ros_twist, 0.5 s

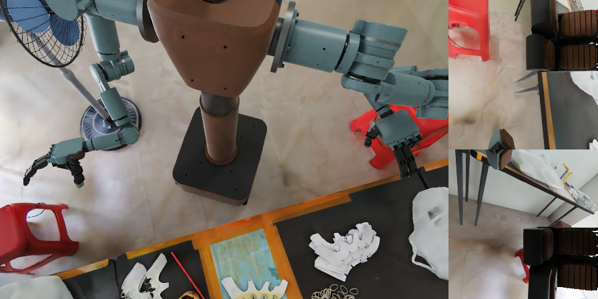R 461 -442 90, 65 24 -72, -24 96 10, 145, tips -79 -43 124, -125 -204 91, -101 -217 86, -14 -82 62, 5 -92 53. L 25 647 96, -4 18 -98, 51 85 13, 146, tips -81 47 121, -117 209 88, -92 221 83, -12 82 61, 8 92 53. Base. Camera 506 170 1034, -32 -10 -94, -29 96 0

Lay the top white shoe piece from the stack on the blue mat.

right_twist: {linear: {x: 0.000, y: 0.000, z: 0.000}, angular: {x: 0.00, y: 0.00, z: 0.00}}
right_gripper: {position: 0.145}
right_thumb: {thumb_x: 0.000, thumb_y: 0.000, thumb_z: 0.000}
right_index: {index_x: 0.000, index_y: 0.000, index_z: 0.000}
right_middle: {middle_x: 0.000, middle_y: 0.000, middle_z: 0.000}
right_ring: {ring_x: 0.000, ring_y: 0.000, ring_z: 0.000}
right_little: {little_x: 0.000, little_y: 0.000, little_z: 0.000}
left_twist: {linear: {x: 0.000, y: 0.000, z: 0.000}, angular: {x: 0.00, y: 0.00, z: 0.00}}
left_gripper: {position: 0.146}
left_thumb: {thumb_x: 0.000, thumb_y: 0.000, thumb_z: 0.000}
left_index: {index_x: 0.000, index_y: 0.000, index_z: 0.000}
left_middle: {middle_x: 0.000, middle_y: 0.000, middle_z: 0.000}
left_ring: {ring_x: 0.000, ring_y: 0.000, ring_z: 0.000}
left_little: {little_x: 0.000, little_y: 0.000, little_z: 0.000}
cmd_vel: {linear: {x: 0.049, y: 0.004}, angular: {z: -0.069}}
